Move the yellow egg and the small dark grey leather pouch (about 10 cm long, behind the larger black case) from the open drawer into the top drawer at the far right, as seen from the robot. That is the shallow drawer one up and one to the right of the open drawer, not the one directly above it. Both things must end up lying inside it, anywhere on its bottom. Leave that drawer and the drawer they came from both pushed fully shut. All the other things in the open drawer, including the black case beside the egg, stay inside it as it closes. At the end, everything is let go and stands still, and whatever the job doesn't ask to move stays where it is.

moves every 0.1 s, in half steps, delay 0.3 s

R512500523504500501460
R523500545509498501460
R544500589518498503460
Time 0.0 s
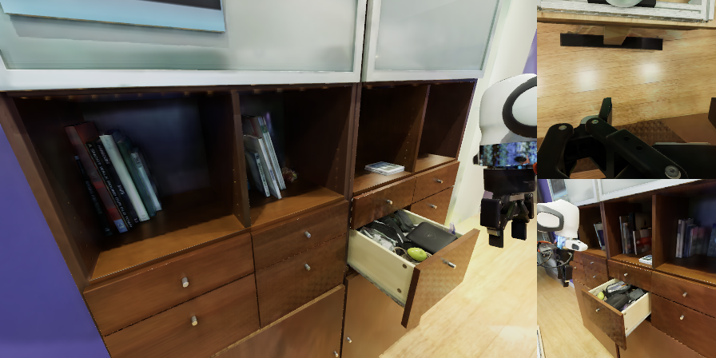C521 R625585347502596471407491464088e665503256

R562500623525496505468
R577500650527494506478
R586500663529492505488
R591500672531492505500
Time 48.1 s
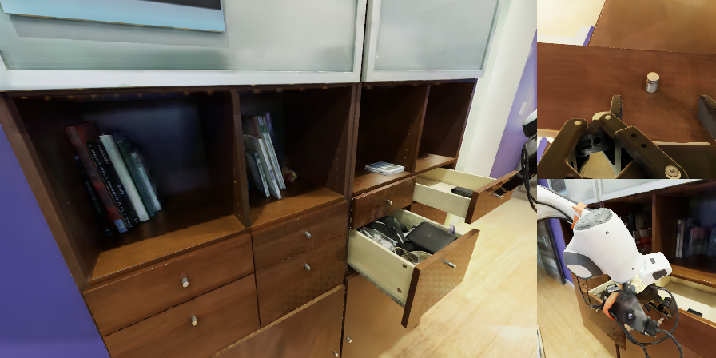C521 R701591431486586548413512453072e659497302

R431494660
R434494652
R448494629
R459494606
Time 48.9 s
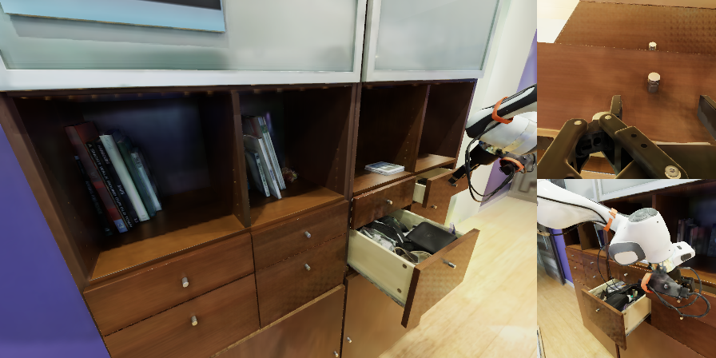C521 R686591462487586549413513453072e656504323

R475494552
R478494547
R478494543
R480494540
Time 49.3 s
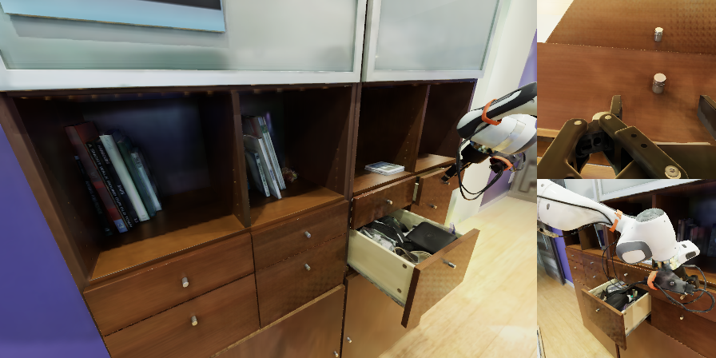C521 R684591467487586550412514454072e656506327

R482494533
R484494528
R487494523
R488494521
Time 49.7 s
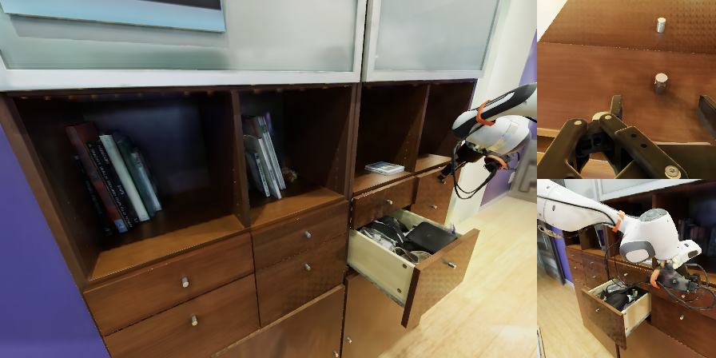C521 R683591470487586550412514454072e655507329

R487494519
R489494516
R490496514
R494496506
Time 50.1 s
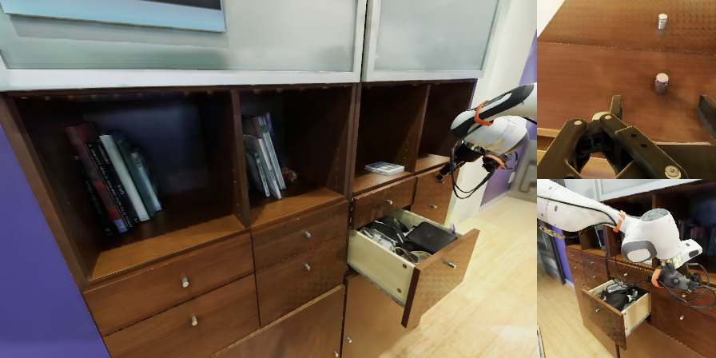C521 R682591472487586550412514454072e655508331

R494496506
R494496506
R494496506
R494496506
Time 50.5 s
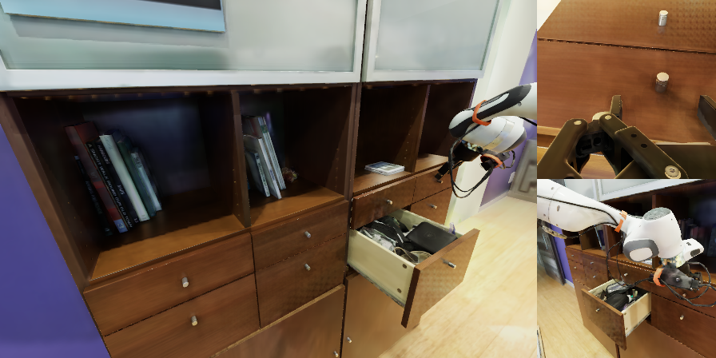C521 R682591473487586549413514453072e655507330

R494496506
R494496506
R494496506
R494496506
R494496506
R496496482
R501496460
R502496417
R503498375497502499500
R491506326492502496500
R479512294489502493500
R461520275485502492500
R449526268485500492500
R442530266485500492500
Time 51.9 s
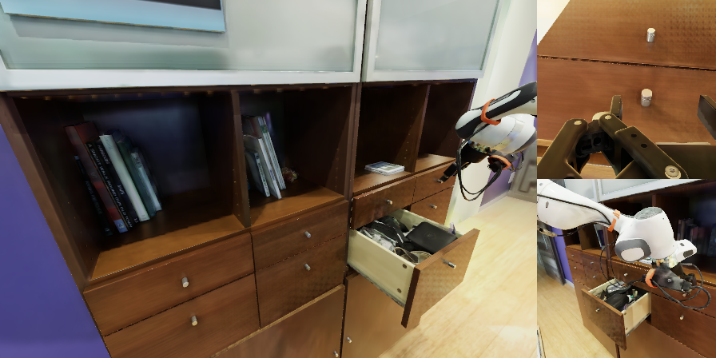C521 R682591460489588546412513453072e655503321

R441532269485500494500
R437534272487500494500
R440534273485500492500
R442536273485500492500
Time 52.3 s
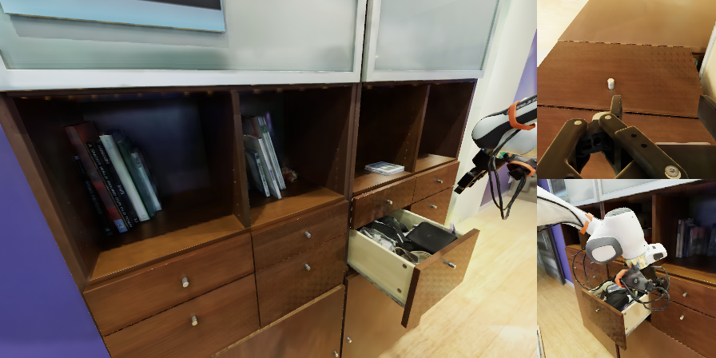C521 R675594433493593537412511453072e656497300

R446538273484500490500
R449564302487500492500
R452592330491500492500
R457620375494500496500
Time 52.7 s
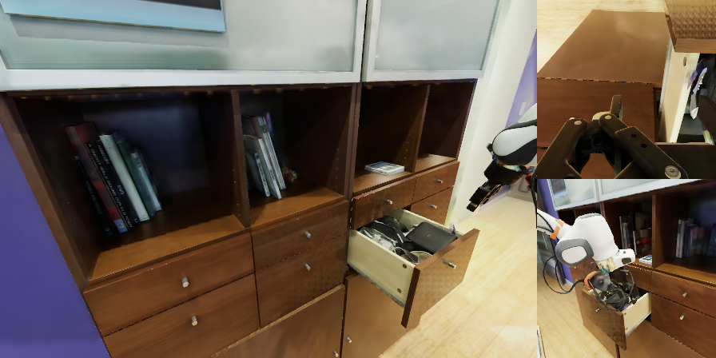C521 R666598407496596528412510453072e655496280

R464638415
R467612469
R463584508
R464550531
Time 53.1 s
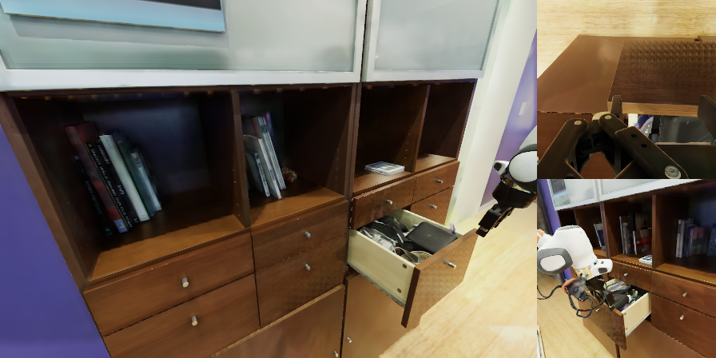C521 R658611389497597524412509453072e654497269

R465530541
R466520551504498499500
R466514557507496502500
R453510581514496504500
